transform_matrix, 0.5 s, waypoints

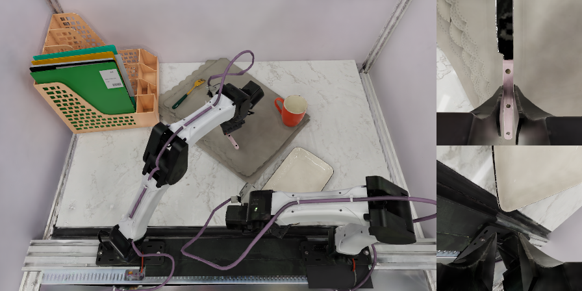R 72 -158 93, 36 -31 -88, 68 -56 47, 27. L 396 15 74, 41 26 -87, 50 -86 -2, 11. Camera -161 20 950, 49 2 -87, 0 -100 -2
right matrix: 0.637 0.682 0.359 0.072 0.771 -0.557 -0.309 -0.158 -0.011 0.473 -0.881 0.093; gripper: 0.027
left matrix: 0.759 0.503 0.415 0.396 0.429 -0.864 0.263 0.015 0.490 -0.022 -0.871 0.074; gripper: 0.011

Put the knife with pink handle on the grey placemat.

right matrix: 0.637 0.683 0.357 0.072 0.770 -0.558 -0.308 -0.158 -0.011 0.472 -0.882 0.093
left matrix: 0.863 0.150 0.482 0.374 0.120 -0.988 0.094 -0.007 0.490 -0.023 -0.871 0.066; gripper: 0.000
